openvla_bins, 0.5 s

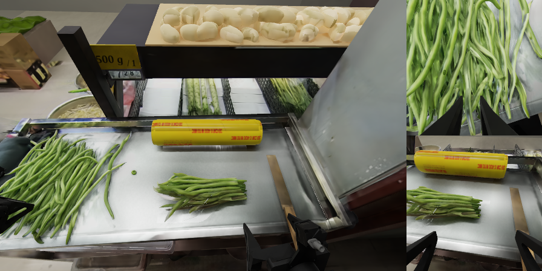R 138 186 363, -19 -39 90, 98 -14 14, 99. L -435 173 423, 10 17 98, 97 20 -13, 22. Camera 523, 3 -61 -79

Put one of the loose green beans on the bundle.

128 128 128 127 128 128 255 127 131 130 128 128 128 56
